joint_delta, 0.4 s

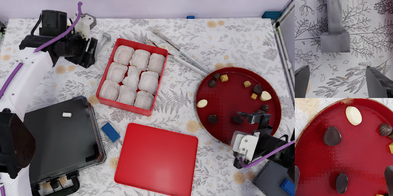R joints -13 60 37 -35 -47 -87, 270 -264 134, 54 62 -57, 82 -22 53, 88. L joints -8 137 118 -37 14 18, 562 201 66, 51 -31 -80, -51 -86 1, 55. Camera 146 -1 755, 34 -2 -94, -3 -100 1

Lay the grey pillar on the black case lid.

L503532542518504500501
